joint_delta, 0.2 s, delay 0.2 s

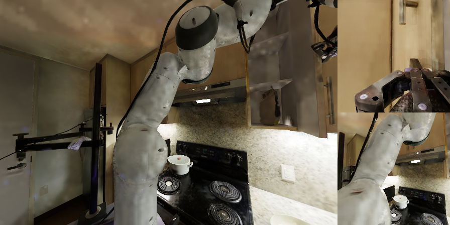R joints -11 22 -47 -66 81 98 -77, 664 -354 911, 83 36 -43, -40 91 -1, 0. Camera -90 -273 685, 60 80 4, 80 -60 -2

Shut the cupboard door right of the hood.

R721249550214314778524501
